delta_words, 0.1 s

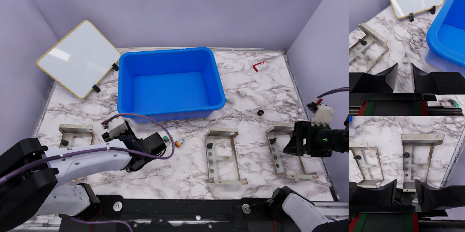R 400 593 194, -17 90 40, 98 17 3, 56. L -203 654 266, -57 34 74, 80 1 60, 39. Camera 715, 1 89 47, 100 -1 0

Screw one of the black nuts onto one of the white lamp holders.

R left 3 up 20 away 36 tipnear 7 cw 2 tipright 1 L left 1 up 5 away 2 tipaway 1 tipleft 1 open 1
